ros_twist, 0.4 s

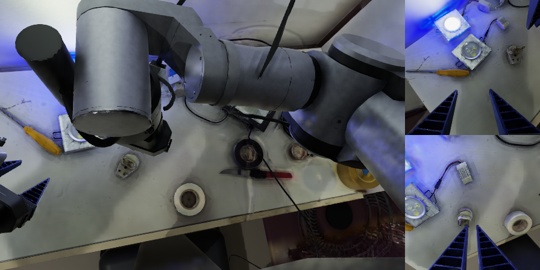R 242 17 90, -3 -5 -100, -47 -88 5, 16. L 223 199 95, 48 -41 -78, -66 -75 -1, 55. Camera 135 6 623, 20 -20 -96, -17 -97 17

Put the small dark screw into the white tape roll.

right_twist: {linear: {x: -0.026, y: 0.066, z: -0.027}, angular: {x: 0.04, y: -0.03, z: -0.35}}
right_gripper: {position: 0.016}
left_twist: {linear: {x: 0.000, y: 0.000, z: 0.000}, angular: {x: 0.00, y: 0.00, z: 0.00}}
left_gripper: {position: 0.054}
